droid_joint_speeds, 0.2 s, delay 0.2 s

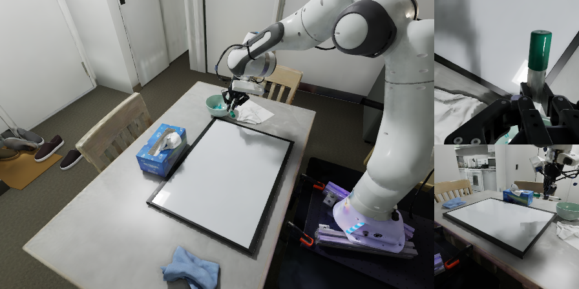R joints -28 26 1 -111 22 141 11, 596 -262 141, 20 18 -96, 80 53 27, 18. Camera 259 565 799, 31 -63 -71, -90 -44 0

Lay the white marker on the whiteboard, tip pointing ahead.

[-0.03, -0.18, 0.12, -0.56, -0.18, 0.50, -0.87, 0.99]
